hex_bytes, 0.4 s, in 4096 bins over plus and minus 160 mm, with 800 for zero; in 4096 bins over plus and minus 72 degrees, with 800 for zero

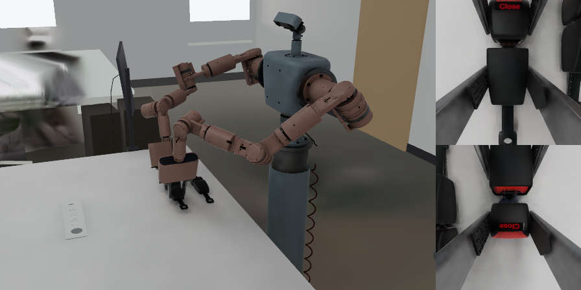R -187 822 1766, 13 92 -36, -94 1 -33, 51. L -164 821 1694, -10 93 35, 94 -2 34, 49. Camera 850, 0 34 94, 100 0 0

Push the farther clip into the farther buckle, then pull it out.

704807783800800800DFD7F28087F07FC80B804EBF
